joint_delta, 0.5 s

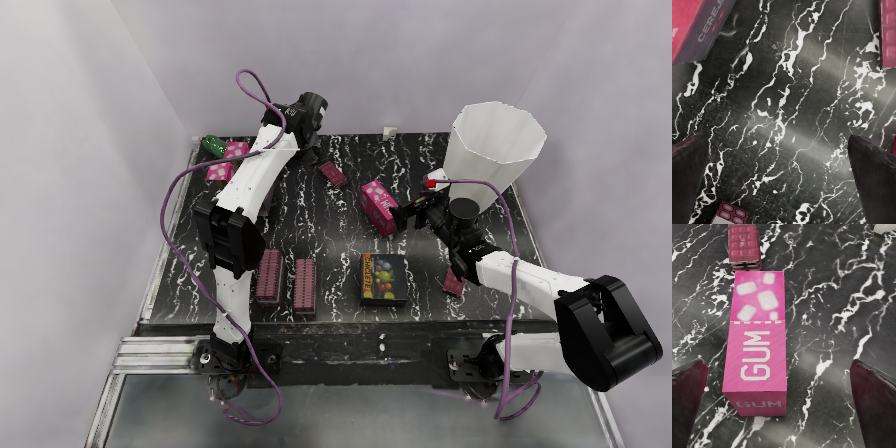R joints 25 80 34 36 -5 -1, 374 -111 174, 85 50 -18, 51 -86 1, 91. L joints -23 121 128 -74 -27 -46, 449 186 213, 49 30 -82, 50 -87 -2, 92. Camera -103 45 850, 51 4 -86, 3 -100 -2

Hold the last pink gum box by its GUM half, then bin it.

R535577486609535514501 L501504510493497499501
